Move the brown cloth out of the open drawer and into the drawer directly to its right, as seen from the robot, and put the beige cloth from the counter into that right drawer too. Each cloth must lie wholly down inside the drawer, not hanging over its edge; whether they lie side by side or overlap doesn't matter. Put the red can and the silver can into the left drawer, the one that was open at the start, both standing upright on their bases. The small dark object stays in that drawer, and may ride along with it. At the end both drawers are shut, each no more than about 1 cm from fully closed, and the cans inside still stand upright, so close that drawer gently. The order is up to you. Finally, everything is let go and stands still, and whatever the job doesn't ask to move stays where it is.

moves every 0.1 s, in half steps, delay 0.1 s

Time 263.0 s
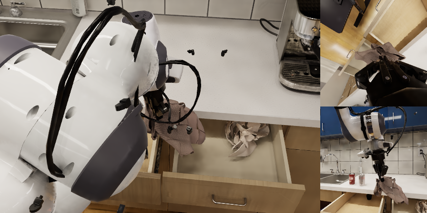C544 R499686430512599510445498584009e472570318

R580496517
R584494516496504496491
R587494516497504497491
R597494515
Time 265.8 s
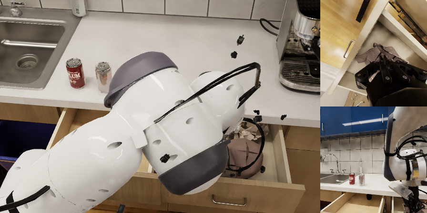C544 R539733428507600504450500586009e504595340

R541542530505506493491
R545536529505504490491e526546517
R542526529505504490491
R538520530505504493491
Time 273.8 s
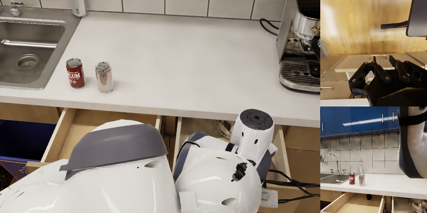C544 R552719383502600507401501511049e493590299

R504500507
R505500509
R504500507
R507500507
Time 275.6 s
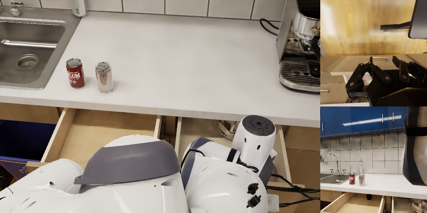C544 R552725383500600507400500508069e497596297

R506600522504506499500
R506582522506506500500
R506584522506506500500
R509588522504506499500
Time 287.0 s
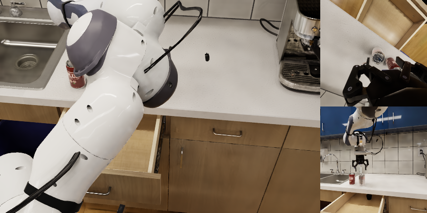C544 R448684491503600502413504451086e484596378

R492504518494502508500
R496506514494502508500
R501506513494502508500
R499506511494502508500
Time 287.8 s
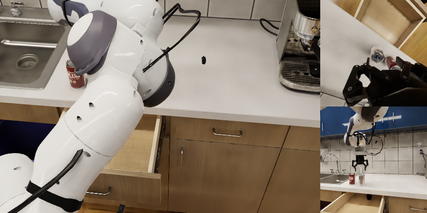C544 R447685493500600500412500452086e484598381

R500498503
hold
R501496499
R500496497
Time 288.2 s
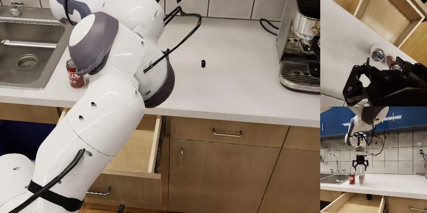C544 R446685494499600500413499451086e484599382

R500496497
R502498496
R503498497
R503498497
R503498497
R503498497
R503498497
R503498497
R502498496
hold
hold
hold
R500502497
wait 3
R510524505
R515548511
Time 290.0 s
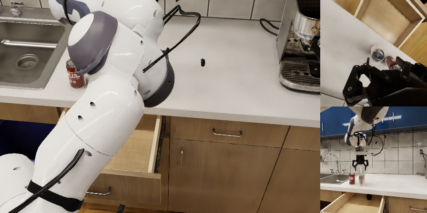C544 R447685494500600499413500451086e484599382

R514546512
R506558516
R497560521
R493562522
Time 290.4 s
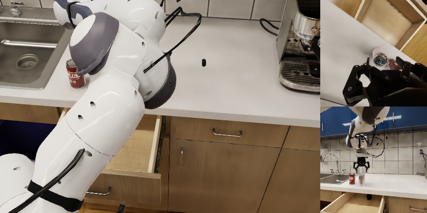C544 R450690492501600497412499452086e484600382

R490558522
R489552523
R489544523
R489538523
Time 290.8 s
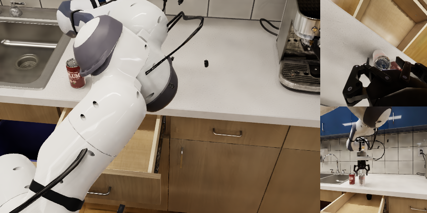C544 R450697492500600497413499452086e485602383

R489536523
R490534522
R490536522
R490532522
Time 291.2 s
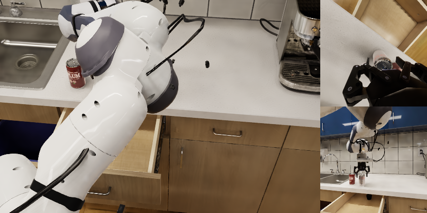C544 R450700492500600497413499451086e486604384

R488528522
R488522522
R488518522
R488516522
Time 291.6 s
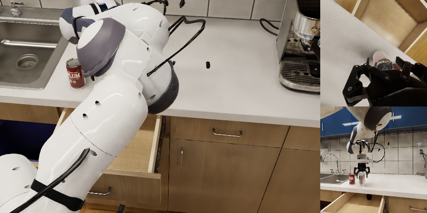C544 R450702492500600497413499451086e486605384

R488516522
R489516518
R494512514
R498506510
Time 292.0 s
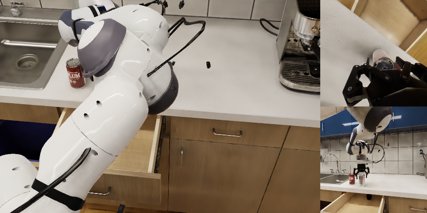C544 R448704494500600499413500451086e486606385

R502500509
R504496507
R504494504
R501496501
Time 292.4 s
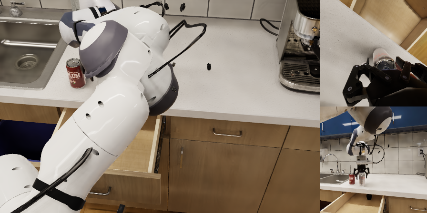C544 R449704495500600500413500452086e486607385

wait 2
R499500496
R502500496
R502500496
R502500496
R502500496
R502500496
hold
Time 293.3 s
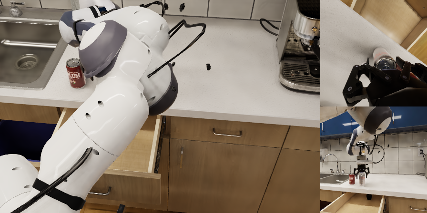C544 R449704496500600500412500452086e486607386

hold
hold
hold
R499498499500500500460
R500498500500500500460
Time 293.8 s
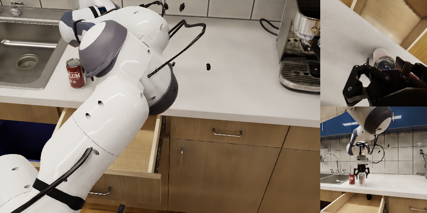C544 R449704495500600500412500452085e486607386

R500498500500500500460
R500498500500500500460
R500498500500500500460
R499498499500500500460
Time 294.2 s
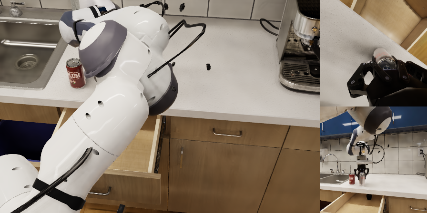C544 R449704495500600500412500452058e486607386

R499498499500500500460
R499498499500500500460
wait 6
R503470489
R510440481
R524436454500514500490
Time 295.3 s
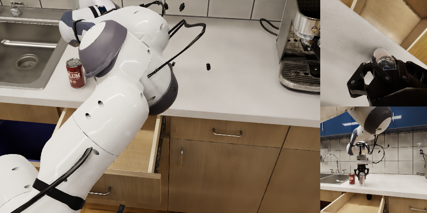C544 R449703495500600499412500452058e486606385

R536442430500526500490
R541462423500530500490
R543482410499534499490
R540492407501536499490
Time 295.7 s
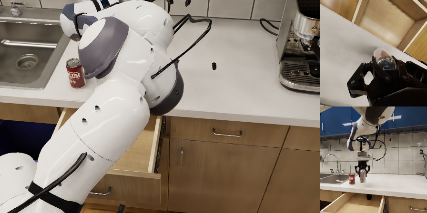C544 R454696488500600498408499461058e488600378

R536496411503536500490
R537494407506538500490
R539494406506540500490
R537492410504538499490
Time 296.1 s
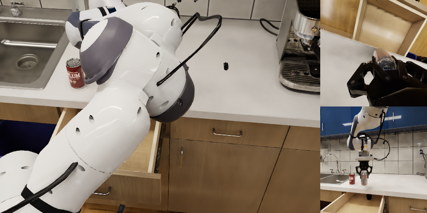C544 R460696476500600498403499477058e492594368

R539494409504540499490
R539496409504540499490e499452409
R531498418504538499490e497458416
R525522429504532499490
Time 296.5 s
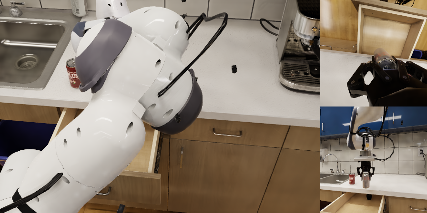C544 R468697462500600497400500498058e493588356

R520546442506526500490
R514552455506520500490
R508568474507514499490
R506578492507508499490
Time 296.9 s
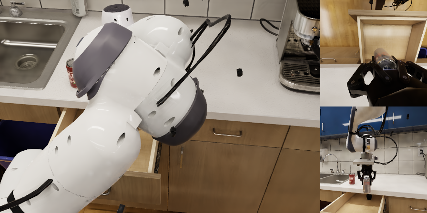C544 R470703454499600496400499508058e494587351

R503590503507504499490
R495570510507502499490
R489574515507502502490
R488578516507502502490
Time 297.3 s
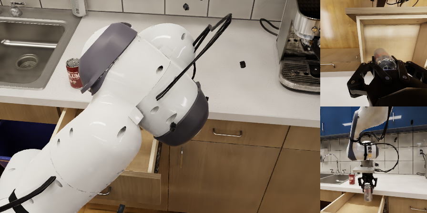C544 R472716451501600496401501510058e495590354

R489590518507502502490
R489574518507502505490
R489572521507502505490
R490566525507502505490
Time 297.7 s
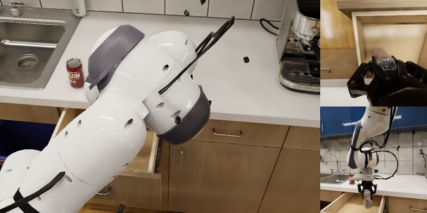C544 R472726450502600496401502510058e497594358

R492562526508502503490
R490558525507502505490
R490540525507502505490
R490534525507502505490
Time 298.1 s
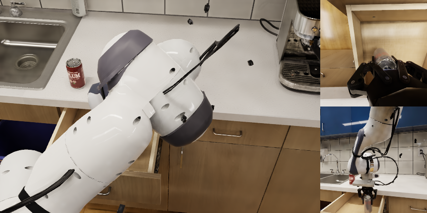C544 R472734450502600496401502510058e499598362

R492530526508502503490
R492528524508502503490
R490524522508502503490
R489524521508502503490
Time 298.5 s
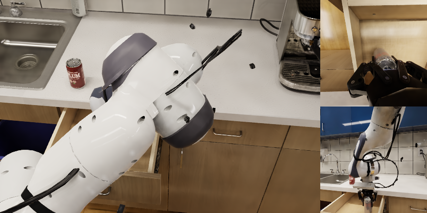C544 R472738451501600496401502510058e500601364

R490524522508502503490
R490526522507502502490e518534508
R489526521506502503490e518534508
R489520521507502505490
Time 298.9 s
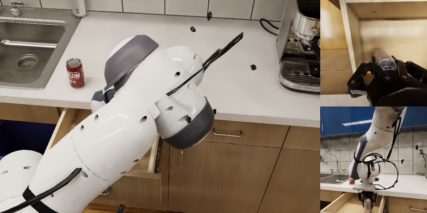C544 R472740451501600497401502510058e501603364

R490516519506502503490
R492512518506502503490
R492508518
R493508517
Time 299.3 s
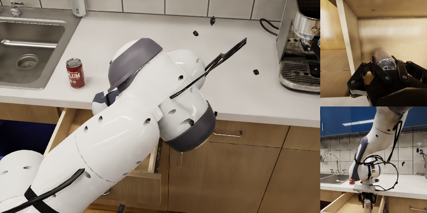C544 R472741451501600497401501510058e502605365

R492508515
R491506514
R491504511
R494502508
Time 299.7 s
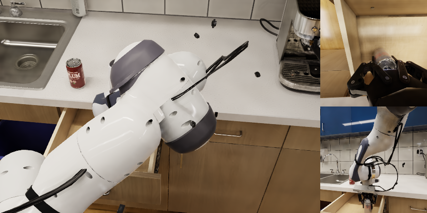C544 R471742453500600498401501511058e502606365

R497500506
hold
hold
hold
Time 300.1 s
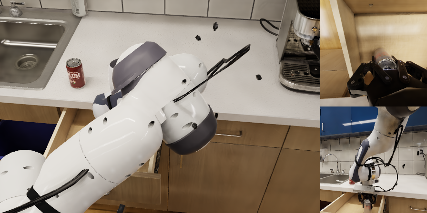C544 R471743454499600499401499511058e503607365

hold
R501498499500500500529
R501498499500500500529
R501498499500500500529
R500498497499500499522
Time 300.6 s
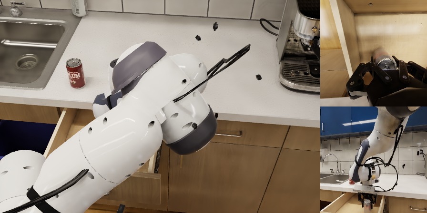C544 R471743454499600500401499511069e503607365

R502498496499498499513
R502498496499498499505
R502498496
R502498496
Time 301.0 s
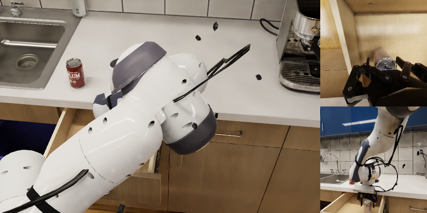C544 R471742454499600500401499511087e503606365

R502498496
R502498496
R502498496
R502498496
R502500496
R500466494
R499432496
R496388496
R495356491
R482342486
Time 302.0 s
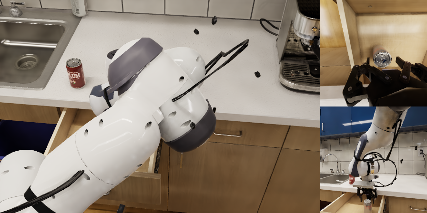C544 R470730456500600500401500510087e500600361

R468342486
R454348485e458424441
R448352487e460434447
R442358501
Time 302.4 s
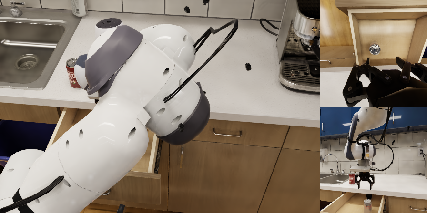C544 R465709457501600500401501510087e496590355

R438364512
R440396532
R444422551
R446442562498504504500
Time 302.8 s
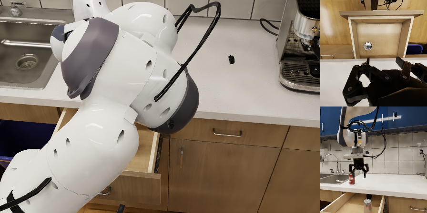C544 R454690459502600500400502509087e490584352

R459460553498504507500
R459476562498506507500
R458488570497508506500
R452496581497508506500
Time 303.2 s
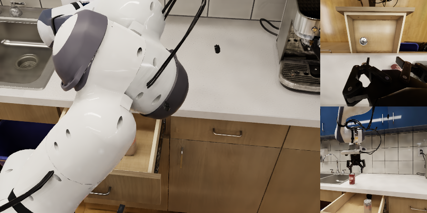C544 R447684466503600501400502507087e486583358

R458498570497508506500
R454500574497508508500
R454502577497508508500
R447506585497508511500
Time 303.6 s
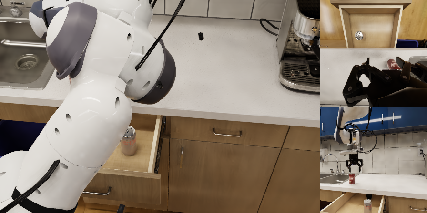C544 R440683476505600501400504508087e481585368

R455510573497508511500
R452512575495508510500
R458514576495506510500
R461514576497506508500
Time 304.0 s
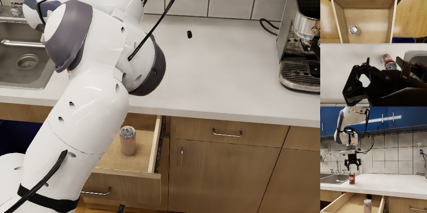C544 R432683485503600501400503508087e477589377

R464516570497506508500
R473516559495506507500
R482516551497508506500
R488516546497508506500
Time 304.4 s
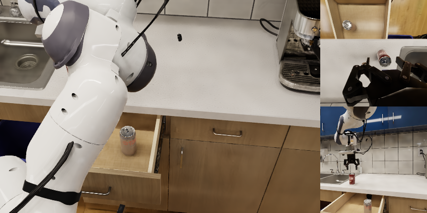C544 R426682492502600501400502508087e474594384

R491516541498506504500
R494518538497506503500
R494518535497506503500
R493518534497506503500
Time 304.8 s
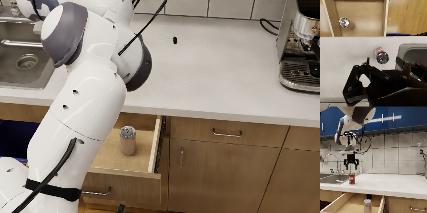C544 R424683496502600501400502508087e471596387

R493516534498506504500
R497516530498506504500
R500516524497506503500
R505518520497506503500
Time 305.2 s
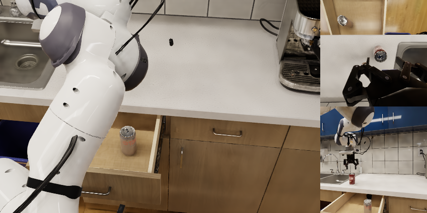C544 R422683499501600501400501508087e470598390

R505518517497506503500
R506518516497506503500
R508518515497506503500
R505516512
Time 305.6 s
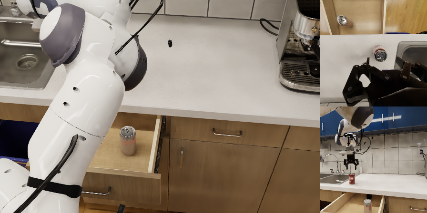C544 R422683500501600500400501509087e469599391

R501510510
R498504504
hold
R500496500
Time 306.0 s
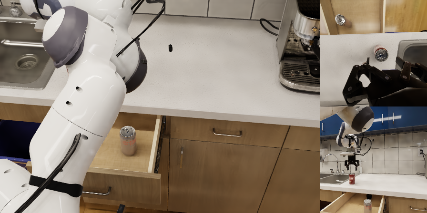C544 R422685501500600499401500511087e470601392

R501496499
R501496499
R502496496
R502498496
R502498496
R502498496
R502498496
R502498496
R502498496
R502498496
R502498496
hold
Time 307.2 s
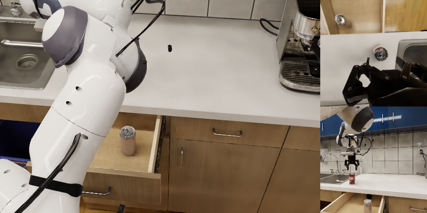C544 R422685501500600499401500511087e469601392

hold
hold
hold
hold
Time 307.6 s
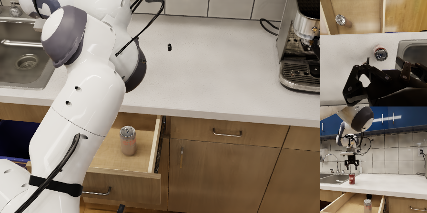C544 R422685501500600499401501511087e469601392

hold
hold
hold
hold
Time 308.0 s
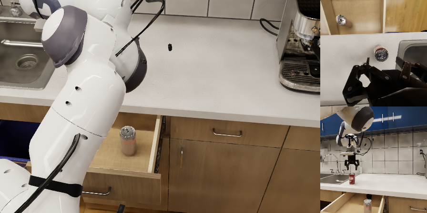C544 R423685501501600499401501511087e469601392

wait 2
R494526500
R492550500
R493550501
R494560505
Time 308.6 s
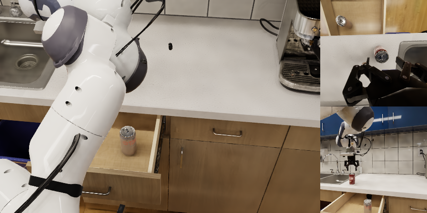C544 R422688499501600498401502511087e470601392

R495562510
R494562511
R492556512
R491550514
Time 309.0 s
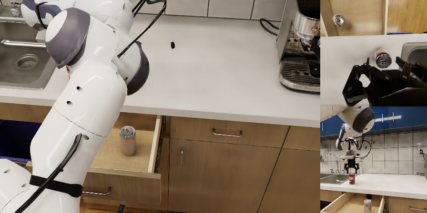C544 R423695499501600498401502511087e471603393

R491542514
R492536515
R492534515
R491534517
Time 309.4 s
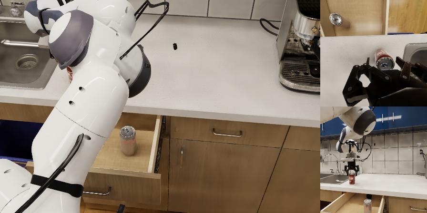C544 R423699498501600498401501511087e471605394

R489534515
R489532515
R489526515e504524513
R489520515e504522510
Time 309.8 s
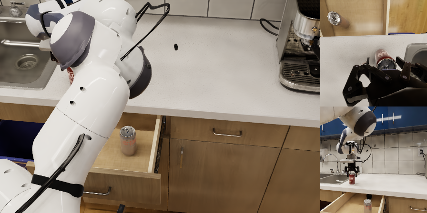C544 R423701498501600498401501511087e472606394

R489518515
R485514513
R485512513
R487510512
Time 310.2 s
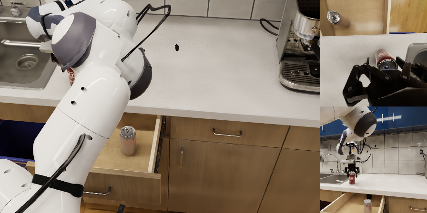C544 R423703499502600499401502511087e472607394

R489506512
R494502511
R498498510
R500498506
